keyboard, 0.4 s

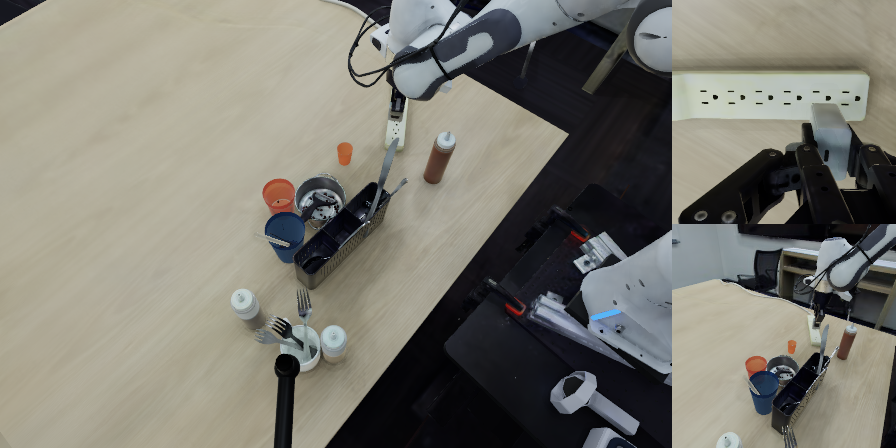R 152 817 729, 2 100 7, -16 8 -98, 23. Camera 921, 0 89 45, 100 0 0

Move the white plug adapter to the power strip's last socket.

> a1 f25 s4 k1 x23
